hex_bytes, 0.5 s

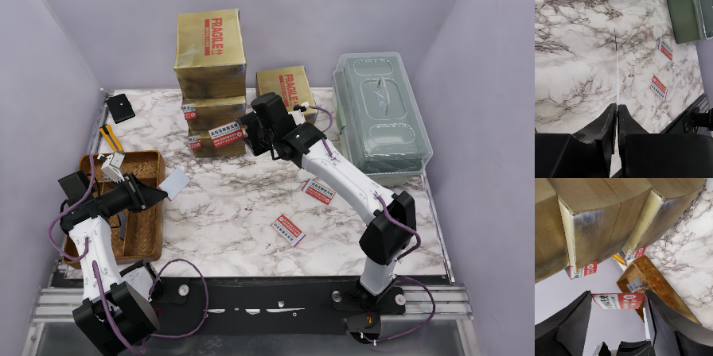R -54 722 519, -34 63 70, 33 78 -54, 52. L -283 807 369, 63 37 68, 67 -71 -23, 0. Camera 982, 1 89 46, 100 -1 0

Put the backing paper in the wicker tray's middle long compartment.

7D660C8F3BAAA9D8FB70488B653598B918A9894FFF
